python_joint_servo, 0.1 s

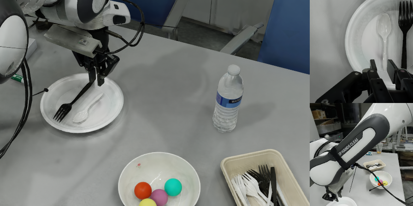R joints 19 45 4 -82 -3 123 17, 653 261 110, -8 -3 -100, -12 99 -2, 24. Camera 105 -353 835, 56 43 -71, 61 -79 0
arm.servo_j([0.323, 0.793, 0.072, -1.434, -0.061, 2.147, 0.299])
arm.gripper.move(0.024)

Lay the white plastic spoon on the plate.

arm.servo_j([0.316, 0.776, 0.077, -1.459, -0.048, 2.154, 0.279])
